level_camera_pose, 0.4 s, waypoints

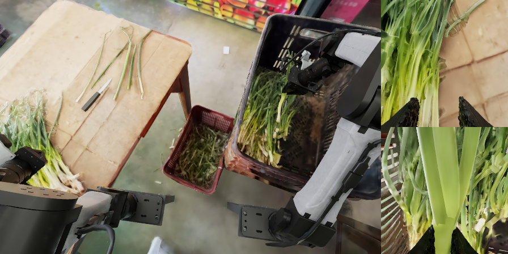R 330 607 363, -25 96 9, 91 27 -31, 15. L -482 500 98, -36 79 49, 72 -10 69, 36. Camera 615, -5 94 35, 100 5 0
R582652341475596509591527469015 L379625275464579549572490569036

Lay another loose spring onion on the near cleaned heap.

R568624337478597511590524465000 L394619290484578560583478551036
